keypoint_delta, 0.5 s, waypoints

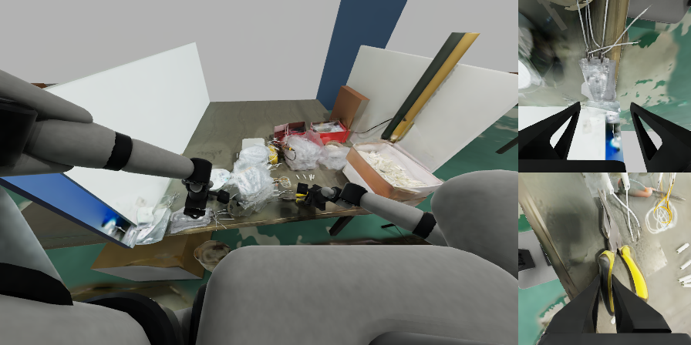R 219 596 380, -36 89 28, 28 -18 94, 18. L -248 499 296, -34 94 -4, 10 0 -99, 79. Base. Camera 629, -1 72 70, 100 1 0

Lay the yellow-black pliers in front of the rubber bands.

R499504498504497516495504483 L500500500500500495499500504
